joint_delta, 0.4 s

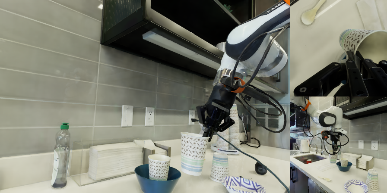R joints 3 -16 -6 -135 19 128 19, 506 24 223, 19 28 -94, 51 79 34, 5. Camera 228 533 294, 76 -65 8, -65 -75 6

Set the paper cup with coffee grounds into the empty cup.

R494590501658473424537496
